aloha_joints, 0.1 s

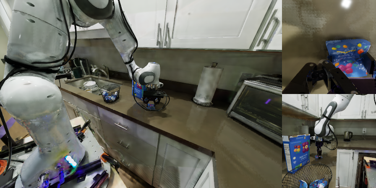R joints 6 25 -7 -125 12 153 -50, 565 -22 10, 3 3 -100, -64 77 0, 55. Camera 49 -421 448, 63 63 -45, 71 -70 1
[0.096, 0.441, -0.129, -2.189, 0.206, 2.666, -0.873, 0.63]

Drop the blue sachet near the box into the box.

[0.098, 0.441, -0.131, -2.194, 0.199, 2.674, -0.867, 0.45]
